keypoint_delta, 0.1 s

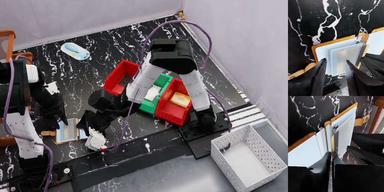R -241 939 703, -76 63 -16, -62 -77 -13, 3. L -313 935 722, 33 94 6, 92 -33 21, 31. Camera 964, 0 74 68, 100 0 0

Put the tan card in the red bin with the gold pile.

R512496503500500499505507500 L503514500498501498507498500
